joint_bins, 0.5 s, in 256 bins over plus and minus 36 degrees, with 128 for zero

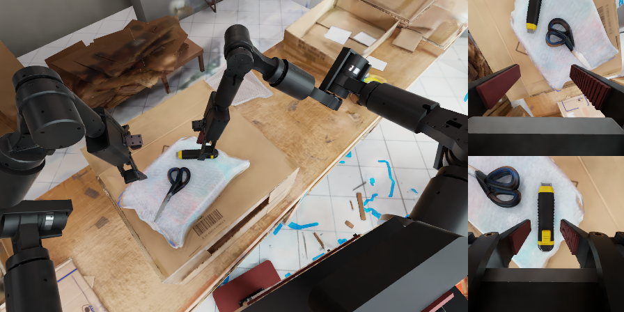R joints -17 76 63 -79 60 104 -3, 467 33 409, 13 31 -94, 94 -35 1, 55. L joints 2 64 -59 -94 -81 123 14, 446 214 501, 15 -13 -98, -97 15 -17, 84. Camera 28 137 1110, 45 -23 -86, -46 -89 0

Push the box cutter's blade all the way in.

136 127 131 130 131 136 128 254 128 128 128 128 128 128 128 254
